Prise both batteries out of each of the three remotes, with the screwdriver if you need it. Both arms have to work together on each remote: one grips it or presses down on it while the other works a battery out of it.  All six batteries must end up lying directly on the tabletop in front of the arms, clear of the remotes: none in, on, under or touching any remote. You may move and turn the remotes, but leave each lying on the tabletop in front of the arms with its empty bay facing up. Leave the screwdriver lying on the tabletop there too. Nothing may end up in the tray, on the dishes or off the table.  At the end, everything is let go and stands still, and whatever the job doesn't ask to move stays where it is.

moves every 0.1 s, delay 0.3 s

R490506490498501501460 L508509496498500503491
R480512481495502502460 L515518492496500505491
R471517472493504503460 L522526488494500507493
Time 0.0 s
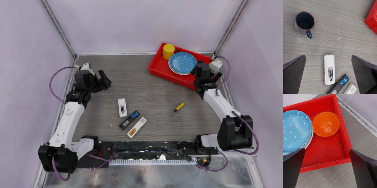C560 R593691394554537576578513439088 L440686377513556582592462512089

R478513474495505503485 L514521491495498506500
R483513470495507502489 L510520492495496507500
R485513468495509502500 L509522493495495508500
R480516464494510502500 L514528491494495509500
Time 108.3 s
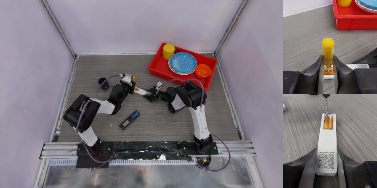C560 R500734386409507542542501591035 L485709395545512588589500454015

R511548485482502489490 L500502499
R510548486482502489490 L501502499
R510548486482502489490 L501503499
R511548485482502489490 L501503499
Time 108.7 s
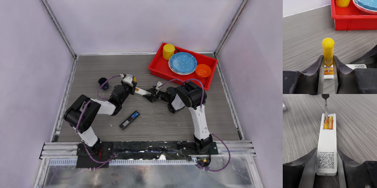C560 R500734386409507542542501591035 L486709394546511588589500454015

R511549485481502489490 L501502499
R511548485482502489490
R510548486482502489490
R511548485482502489490
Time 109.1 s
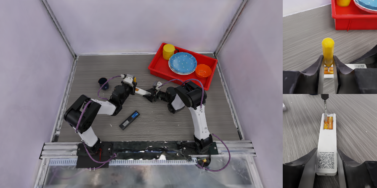C560 R500734386409507542542501591035 L486709394545512589589500455015

R511548485482502489490
R511548485482502489490
R510548485482501489490
R510548486482502489490
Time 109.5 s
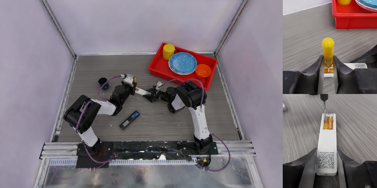C560 R500734386409507542542501591035 L486710394544513589590500456015

R511548485482502489490 L497502503504500498490
R511549484481502489490 L493505506508500496490
R511549485481502489490 L493507505508500496490
R511548485482502489490 L494515502504501498490
R511548485482502489490 L492524497498501502490
R511548485482502489490 L492527495496501504490
R510548486482502489490 L490537493492500506490
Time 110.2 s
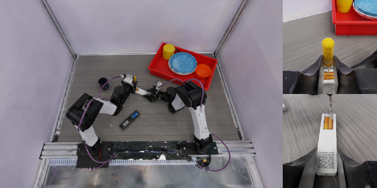C560 R500734386409507542542501591035 L486708395544506590590499456015

R510548486482502489490 L488545491489500508490
R511548485482502489490 L486543492490499509490
R511548485482502489490 L485540493491498509490
R511549485482501489490 L484540494491498509490
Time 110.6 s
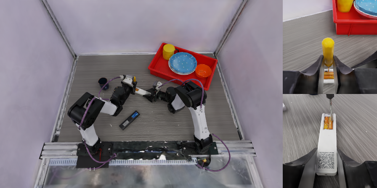C560 R500734386409507542542501591035 L486709395544506590590499456015

R510548486482502489490 L483540494491498509490
R511548485482502489490 L482540494491497509490
R511549484481502489490 L482540494491497510490
R511549485481501489490 L482540495491497510490
R511548485482502489490 L481540495491496510490
R511548485482502489490 L479540496491496510490
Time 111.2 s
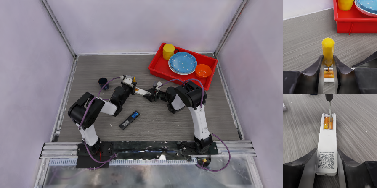C560 R500734386409507542542501591035 L485710396543506590590500457015

R511549484481502489490 L478540496491495511490
R511548485482501489490 L477540496491495511490
R510548486482501489490 L478540496491495511490
R511548485482501489490 L478541496491495511490
R511549485482502489490 L477542496491494511490
R511549484481502489490 L479547493489496511490
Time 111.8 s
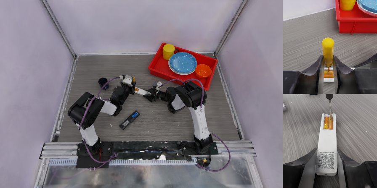C560 R500734386409507542542501591035 L484710396542506591591501458015

R511549484481502489490 L481551491488497511490
R511548485482501489490 L483555489487499510490
R511548485482502489490 L483556489486499510490
R511548485482501489490 L486557487485500510490
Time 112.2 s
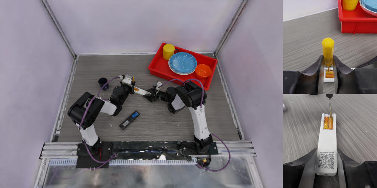C560 R501734386409507542542501591035 L483710397540506591591502459015

R511549485481501489490 L488558485484501510490
R511548485482501489490 L491559483483502510490
R511549484481502489490 L493561482483503509490
R511549484481501489490 L493561481482503509490
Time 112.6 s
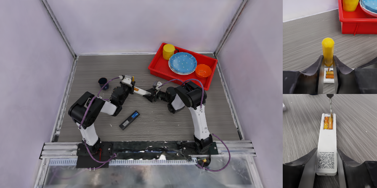C560 R501734386409507542542501591035 L483710397540505591591502460015

R511549484481501489490 L493561482482503509490
R511548485482501489490 L492561481482503510490
R511549484481501489490 L493561481482503509490
R511549484481501489490 L493561481482503509490
R511549484481501489490 L493561481482503509490
R511549484481501489490 L493559482482503510490
R511549484481501489490 L494557483482503510490
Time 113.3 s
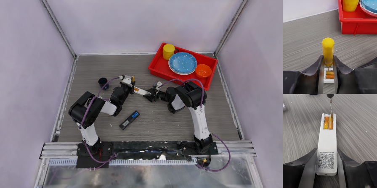C560 R501734386409507542542501591035 L483710397540504591591502460015

R511549484481502489490 L494558484481503510490
R511549484481501489490 L494558484481503510490
R511549484481501489490 L494557484481502510490
R511548485482501489490 L494557484481502510490
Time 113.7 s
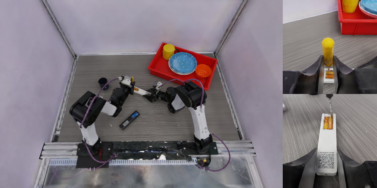C560 R501734386409507542542501591035 L483710396541502591591501459015

R511549484481501489490 L494558484481502511490
R511549484481501489490 L495543488485501508490
R511549484481501489490 L497529492490501505490
R511549484481501489490 L498515496495500503490
R511549484481501489490 L500501500499499500490
R511549484481501489490 L500491500
R511549484481501489490 L499479500
R511549484481501489490 L502481497494501502490
R511549484481501489490 L505483496493502502490
R511549484481502489490 L509483497494503501490
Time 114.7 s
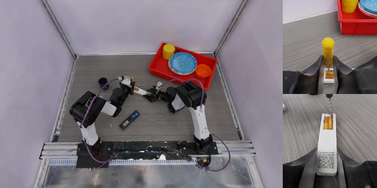C560 R501734386409507542542501591035 L483710396541503591591501459015

R511549484481502489490 L508487501497503500490
R511549484481502489490 L508490501
R511549485482502489490 L507493500501502498490
R511548486482502489490 L506495500502502498490
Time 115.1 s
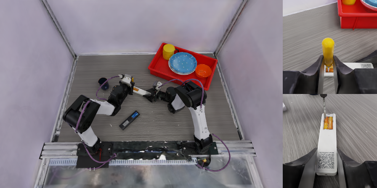C560 R500734386409507542542501591035 L482710395541513590591501458015

R511548486482502489490 L506495500502502498490
R511548486482502489490 L506494500502502498490
R511549485482502489490 L506494500502501498490
R511549485482502489490 L506494500502501498490
R511548485482502489490 L505494500502501498490
R511548486482502489490 L505494501
R511548486482502489490 L504494501
R511548486482502489490 L503494501
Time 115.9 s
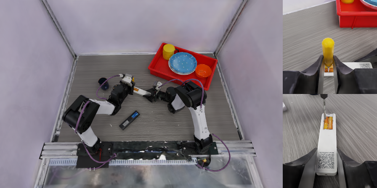C560 R500734386409507541542501591035 L483710395542514589590501457015

R511549485482502489490 L502494502
R511549485482502489490 L501495502
R511548485482502489490 L501495502
R511548486482502489490 L500495502
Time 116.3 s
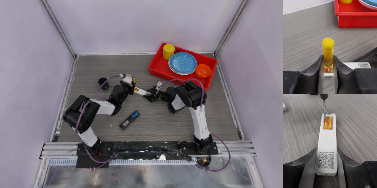C560 R500734386409507541542501591035 L484710394543514589590501456015

R511548486482502489490 L500495502
R511548486482502489490 L500495502
R511549485482502489490 L500495502
R511549485482502489490 L500495502
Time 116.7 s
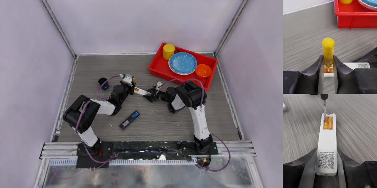C560 R500734386409507541542501591035 L484710394543514589590500456015

R511548485482502489490 L500495502
R511548486482502489490 L500495502
R511548486482502489490 L500495502
R511548486482502489490 L500495502
R511549485482502489490 L500495502
R511549485482502489490 L500496501
R511549485482502489490 L500497501
R511548486482502489490 L500498500
R511548486482502489490
R511548486482502489490
R511549485482502489490
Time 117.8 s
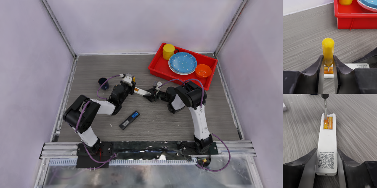C560 R500734386409507541542501591035 L484709394544513589590500456015

R511549485482502489490
R511548485482502489490 L505499498
R511548485482502489490 L509499496
R511548486482502489490 L511499495
R511548486482502489490 L508500496
R511548486482502489490 L504501498
R511549485482502489490 L503501499499497500490
R511548485482502489490 L505501498499497500490
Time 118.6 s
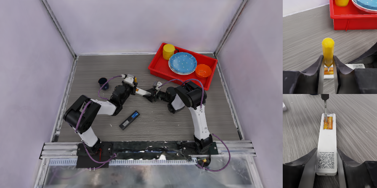C560 R500734386409507541542501591035 L487709393546512588589500454015

R511548485482502489490 L507502497499497500490
R511548486482502489490 L505504498499497500490
R511548486482502489490 L501505499498497501490
R511548486482502489490 L498505501498497501490
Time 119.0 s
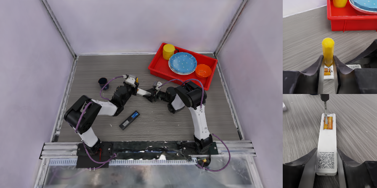C560 R500734386409507541542501591035 L490708392546511588589500454015

R511549485482502489490 L497505502498497500490
R511549485482502489490 L497506501498497501490
R511548485482502489490 L497507501498497501490
R511548486482502489490 L498507500498498501490
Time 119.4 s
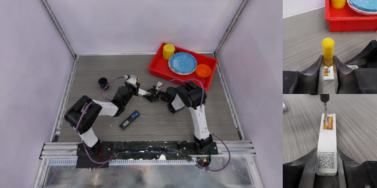C560 R500734386409507541542501591035 L491707391546511588589501454015

R511548486482502489490 L499506500
R511548486482502489490 L500505500
R511548485482502489490 L500503499
R511549485482502489490 L500503499
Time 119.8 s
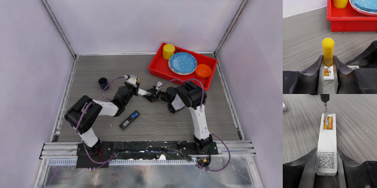C560 R500734386409507541542501591035 L491708392544511589590501456015

R511548485482502489490 L500502499
R511548486482502489490
R511548486482502489490
R511548486482502489490
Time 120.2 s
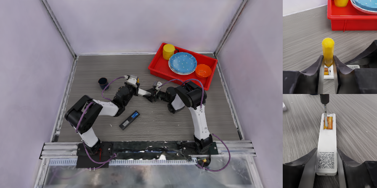C560 R500734386409507541542501591035 L491708392543512589590501456015

R511549485482502489490
R511549485482502489490 L501503499
R511548485482502489490 L502506498
R511548486482502489490 L501508498
R511548486482502489490 L501506499
R511548486482502489490 L499509498499500500490
R511549485482502489490 L497514496497500502490
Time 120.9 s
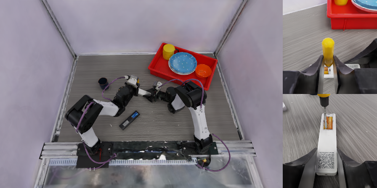C560 R500734386409507541542501591035 L491709392543513589590501456015

R511549485482502489490 L494522494494499504490
R511548485482502489490 L492530493492499507490
R511548486482502489490 L490532493492498508490
R511548486482502489490 L488533493492498509490
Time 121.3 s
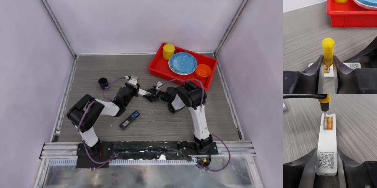C560 R500734386409507541542501591035 L491711392543514589590501457015

R511548486482502489490 L487533494492497509490
R511548485482502489490 L486533494492497509490
R511549485482502489490 L485533495492497509490
R511548485482502489490 L484533495492496510490
R511548486482502489490 L484533494492496510490
R511548486482502489490 L483533494492496510490
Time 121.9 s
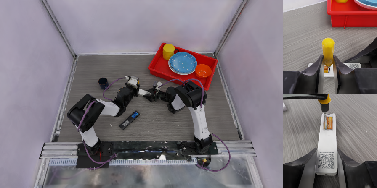C560 R500734386409507541542501591035 L491712392542514589590501457015

R511548486482502489490 L482533495492496511490
R511548485482502489490 L480533496492495511490
R511549485482502489490 L479533496492495512490
R511548485482502489490 L478533497492494512490
R511548486482502489490 L476534497492493513490
R511548486482502489490 L475534497492493513490
R511548486482502489490 L475540495491494513490
R511548485482502489490 L476544494490495513490
R511548485482502489490 L476547493489496513490
R511548485482502489490 L477547492489496513490
R511548486482502489490 L479548490488497513490
R511548486482502489490 L481549488487498513490
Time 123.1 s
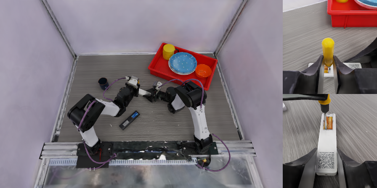C560 R500734386409507542542502591035 L491712392542514590590501457015

R510548485482502489490 L484550487486499512490
R511548485482502489490 L486550485486500511490
R511548485482502489490 L487550485486501511490
R511548485482502489490 L486550485486501511490
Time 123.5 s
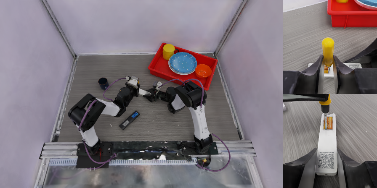C560 R501734386409507542542502591035 L491712392542514590591501458015

R511548486482502489490 L486550485486501512490
R510548486482502489490 L486549485486500512490
R510548486482502489490 L485549485486500512490
R511548485482502489490 L486549485486500511490
R511549485482502489490 L486548485486500511490
R511548485482502489490 L486548485486500511490
R511548485482502489490 L486548485486500512490
R511548485482502489490 L486548485486500512490
R511548485482502489490 L493548482490502517490
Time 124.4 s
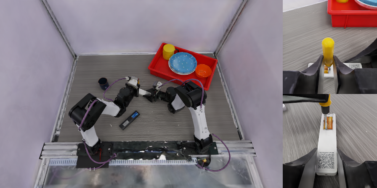C560 R501734386409507542542502591035 L491713392542514590591501458015

R510548486482502489490 L500548479493503522490
R510547486482502489490 L504548477497504527490
R510548486482502489490 L505548477500504531490
R511548485482502489490 L506547478501505532490
R511549485482501489490 L508547477501506533490
R511549484481501489490 L509547478502506534490
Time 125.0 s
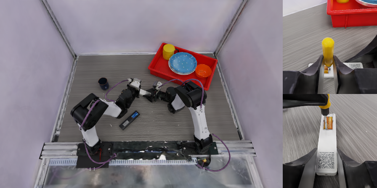C560 R501734386409507542542502591035 L493713391540511591591510459015

R511548485482501489490 L510546478502507535490
R511549484481501489490 L512543479503507535490
R511549484481501489490 L514539481505507534490
R511549484481501489490 L512529484503506527490
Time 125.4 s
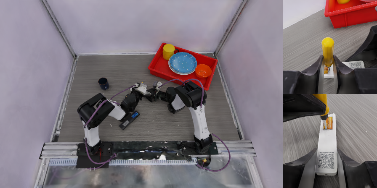C560 R501734386409507542542502591035 L496714388538506592588529462015

R511549484481501489490 L510517489502505516490
R511549484481501489490 L510502491501504508490
R511549484481501489490 L513489492502504503490
R511549484481501489490 L513481493499503498490
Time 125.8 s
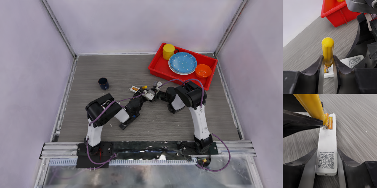C560 R501734386409507542542502591035 L500716386538504592577553465015

R511549484481501489490 L513473495497503493490
R511549484481501489490 L507462498493503485490
R511549485481502489490 L501452501491502478490
R511549485481502489490 L488457510489501474490
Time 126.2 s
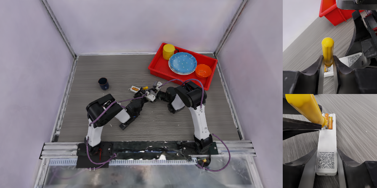C560 R501734386409507542542502591035 L500717385539506592574557465015

R511549485481502489490 L478467519489501474490
R511549485481502489490 L473479523490500478490
R511549486481502489490 L471486523490501479490
R511549486481502489490 L476484518491504479490
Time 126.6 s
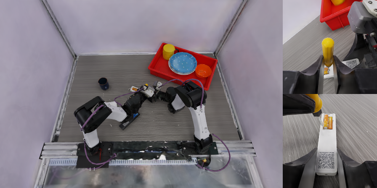C560 R500734386409507541541502591035 L499708385541509591581542460015

R511549485481502489490 L478479516493504479490
R511549485481502489490 L480478515495504480490
R511549485481502489490 L486479511497504482490
R511549485481502489490 L491481509498505484490
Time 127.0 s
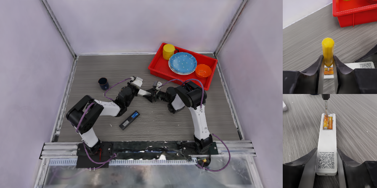C560 R500734386409507541541502591035 L488709393538515591589523460015

R511549486481502489490 L493479508499504486490
R511549486482502489490 L496477506501504488490
R511549485481502489490 L499479505503503491490
R511549485481502489490 L503480504505503493490
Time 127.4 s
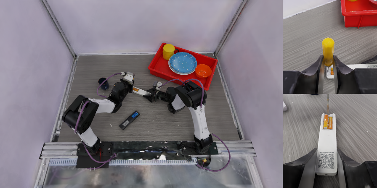C560 R500734386409507541541502591035 L482709397539517590591509459015

R511549485481502489490 L503483503506502494490
R511549485481502489490 L502485503506502495490
R511549485481502489490 L501488504506501496490
R511549485481502489490 L501489503506501496490
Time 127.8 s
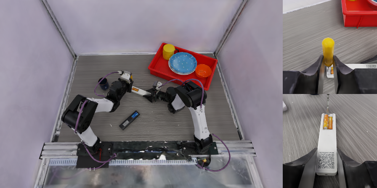C560 R500734386409507541541502591035 L480710398542518589590501457015

R511549485482502489490 L500488503506501496490
R511549486482502489490 L499488502505501497490
R511549486482502489490 L499488502505501497490
R511549486482502489490 L499489501504501497490
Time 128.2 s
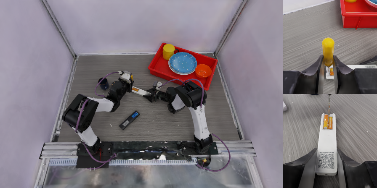C560 R500734386409507541541502591035 L481710398542517589590501457015

R511549485481502489490 L498489502504500497490
R511549485481502489490 L499489501504500497490
R511549485481502489490 L499491501503500498490
R511549485481502489490 L500493500
